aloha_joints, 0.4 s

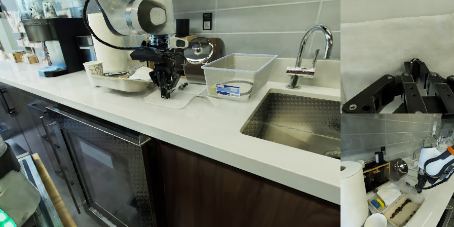R joints -1 14 9 -129 -5 144 1, 536 76 16, 0 0 -100, -17 99 0, 18. Camera 80 -450 264, 61 67 -43, 72 -69 -6
[-0.019, 0.252, 0.154, -2.255, -0.079, 2.517, 0.013, 0.20]

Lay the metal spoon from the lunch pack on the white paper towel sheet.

[-0.018, 0.252, 0.153, -2.255, -0.079, 2.517, 0.016, 0.54]
